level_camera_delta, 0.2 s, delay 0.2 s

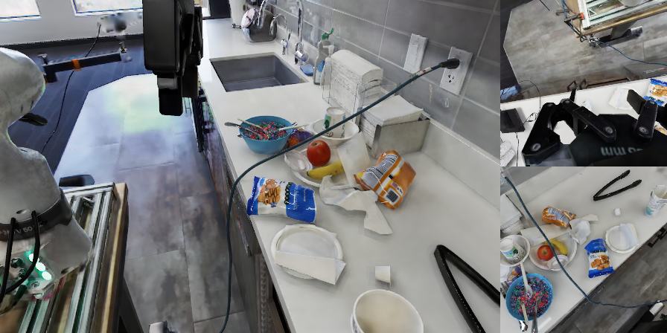R -82 149 341, -8 98 -20, 2 21 98, 89. Camera 564, -2 56 83, 100 3 0

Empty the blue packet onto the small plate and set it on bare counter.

R529550554505505495500
